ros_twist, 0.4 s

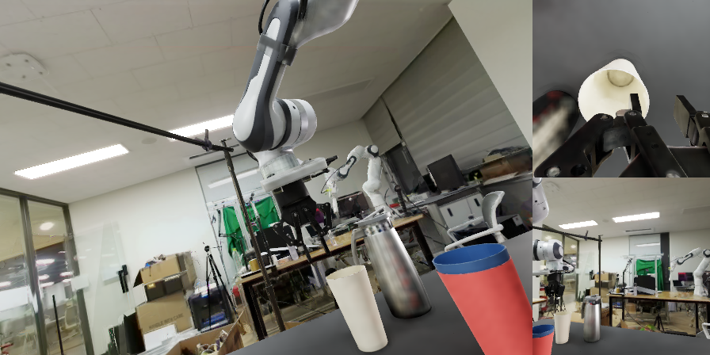R 601 317 209, -2 -8 -100, -1 100 -8, 36. Camera 18 389 272, 98 -4 21, 3 -95 -32

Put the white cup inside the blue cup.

twist: {linear: {x: 0.011, y: 0.008, z: -0.002}, angular: {x: 0.02, y: 0.00, z: 0.00}}
gripper: {position: 0.036}
